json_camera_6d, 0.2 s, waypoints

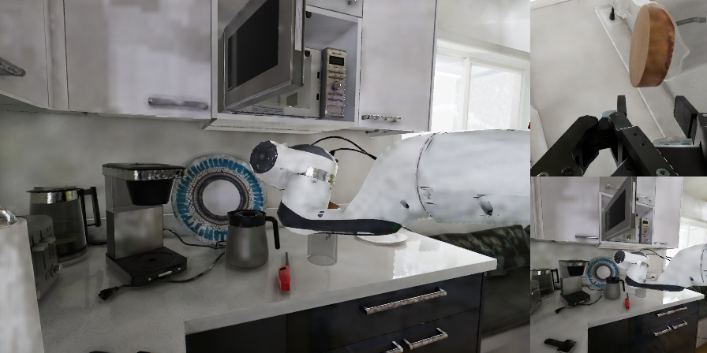R 133 41 826, 41 24 88, -39 92 -7, 50. Camera 376, 1 -100 -8
{"arm": {"position": [0.133, 0.041, 0.826], "rotation": [0.825, 0.321, -0.465, -0.393, 0.917, -0.066], "gripper": 0.050}}

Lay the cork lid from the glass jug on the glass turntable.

{"arm": {"position": [0.130, 0.055, 0.840], "rotation": [0.729, 0.370, -0.575, -0.440, 0.898, 0.020], "gripper": 0.049}}
